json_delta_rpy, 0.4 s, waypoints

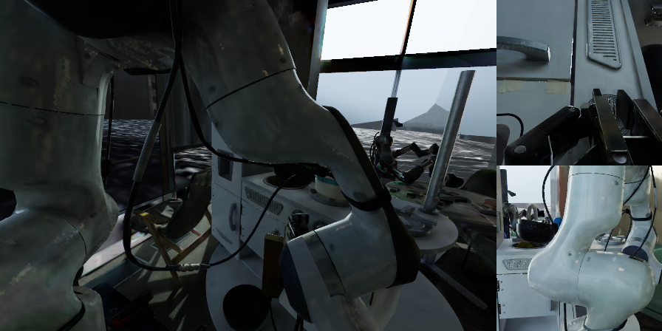R 440 -225 397, 86 51 -1, 1 0 100, 21. Camera -79 -352 687, 86 46 -24, 48 -88 4

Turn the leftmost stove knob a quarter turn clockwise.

{"arm": {"position": {"x": 2.1, "y": -2.0, "z": 3.8}, "rotation": {"roll": 0.5, "pitch": -0.6, "yaw": -0.6}, "grip": 0.22}}
